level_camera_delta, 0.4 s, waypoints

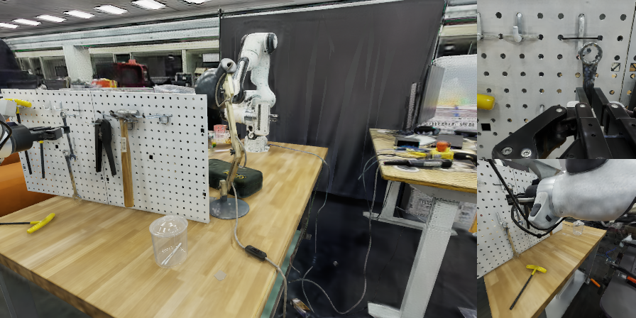R -556 151 765, 29 1 96, 96 0 -29, 12. Camera 444, 0 30 95, 100 -1 0

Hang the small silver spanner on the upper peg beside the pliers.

R506507520500500500488
